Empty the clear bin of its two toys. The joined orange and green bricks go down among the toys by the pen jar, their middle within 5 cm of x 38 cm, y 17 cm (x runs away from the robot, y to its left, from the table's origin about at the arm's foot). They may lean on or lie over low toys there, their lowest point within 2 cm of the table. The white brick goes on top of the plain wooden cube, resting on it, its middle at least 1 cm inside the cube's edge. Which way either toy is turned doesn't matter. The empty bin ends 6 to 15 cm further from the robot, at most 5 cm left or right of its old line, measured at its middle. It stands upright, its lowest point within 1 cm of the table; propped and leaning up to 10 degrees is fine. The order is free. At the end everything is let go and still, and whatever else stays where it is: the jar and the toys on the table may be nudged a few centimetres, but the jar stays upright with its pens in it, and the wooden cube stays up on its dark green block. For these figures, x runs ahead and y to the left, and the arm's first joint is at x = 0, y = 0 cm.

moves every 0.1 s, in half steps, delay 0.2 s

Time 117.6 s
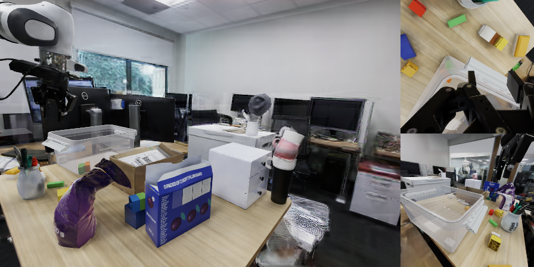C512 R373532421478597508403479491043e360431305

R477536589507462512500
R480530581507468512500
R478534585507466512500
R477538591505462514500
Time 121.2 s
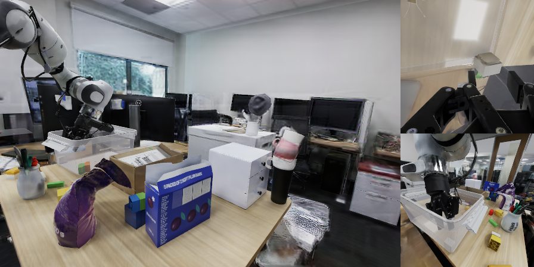C512 R353574466459587474462457418043e372467374

hold
hold
hold
hold
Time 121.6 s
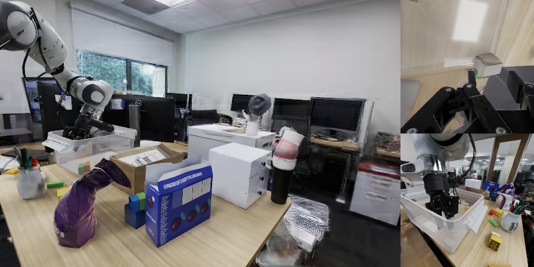C512 R353574466459587473463457418043e372468374

hold
R495512486
R489524473
R484536465
R482546461
R482544467
R484538471506504498500
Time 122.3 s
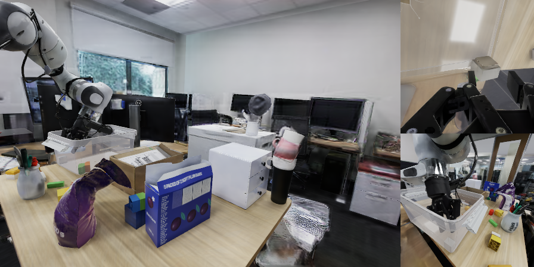C512 R351578463458586471464455418043e372468374

R489528475508506498500
R491522478510506497500
R493512482512506495500
R495504482514506493500
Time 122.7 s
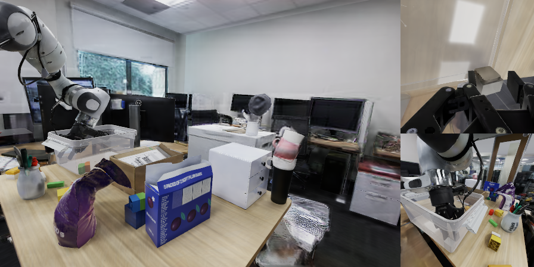C512 R349584460459587472463456418043e372467374

R497500484518508491500
R499496486519508489500
R506494494525510487500
R512492499531512482500
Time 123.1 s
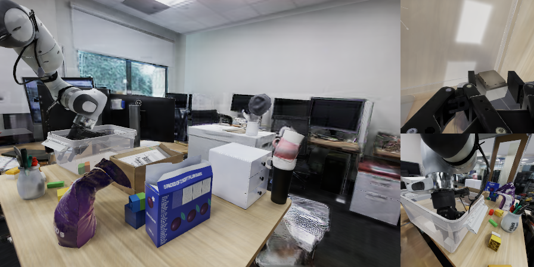C512 R349586461462590479460463416043e371464372

R516492507535514478500
R521492511539514476500
R523490513541516474500
R525490515541516472500
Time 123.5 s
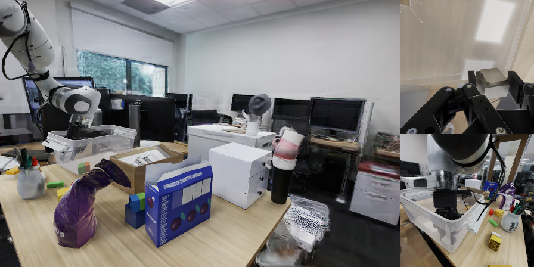C512 R350586465468594493455478413043e369460369

R522490505529514478460
R518490495517512485460
R517488487510510491460
R517488487506508494467
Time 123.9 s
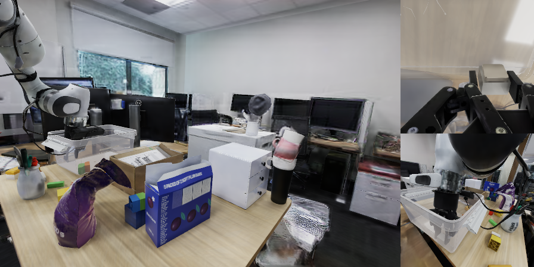C512 R351586470476597509451496413032e366457366

R521466483504508494468
R525444479504508494468
R540408464504508496490
R553378445502508496490
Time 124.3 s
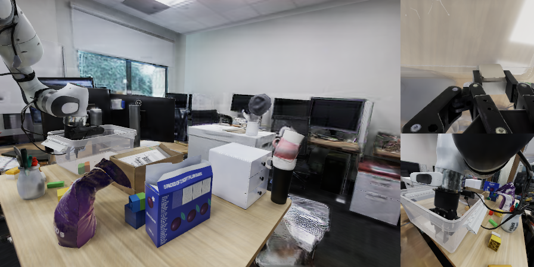C512 R352584471477597511451498413032e366455364

R568362424500508498490
R577358410498506498490
R560400419
R560406417
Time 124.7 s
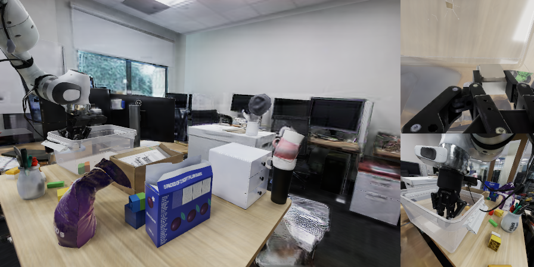C512 R361565466478597513449500414032e367447354

R560408415
R566402414
R570394414
R550422429
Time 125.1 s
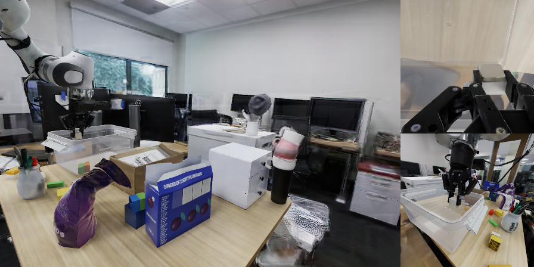C512 R369551458478597512449499414032e367440343

R527456446
R510486461
R502502470
R503506476
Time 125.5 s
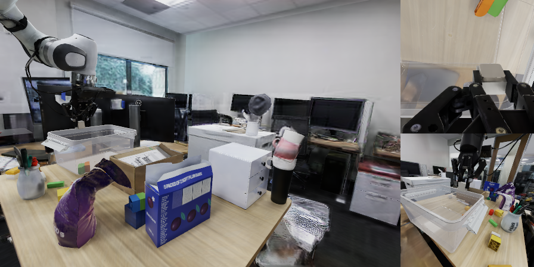C512 R374543454479597512448499414032e367437336

R503504478
R503498484
R503494488
R504494496
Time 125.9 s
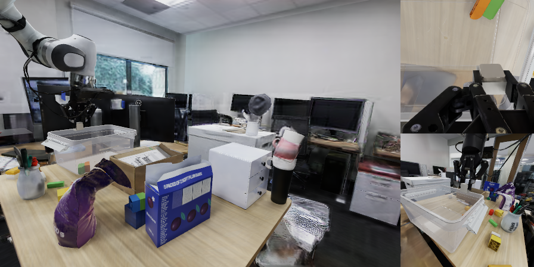C512 R374544451479597511448498414032e367436335

R502496500
R502500504
R500504506
R500504508
